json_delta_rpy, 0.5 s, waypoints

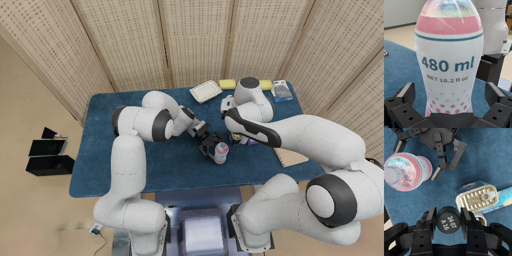R 378 -208 237, 0 1 -100, 97 -25 -1, 29. L 322 -133 84, -73 -64 -26, -66 75 0, 85. Camera -143 17 1159, 51 -1 -86, -7 -100 -3

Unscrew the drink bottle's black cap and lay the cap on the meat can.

{"right": {"position": {"x": 56.1, "y": -37.2, "z": -49.7}, "rotation": {"roll": -0.7, "pitch": 0.1, "yaw": 15.0}, "grip": 0.00}, "left": {"position": {"x": 44.6, "y": 36.3, "z": 25.8}, "rotation": {"roll": -0.2, "pitch": 0.3, "yaw": -0.7}}}
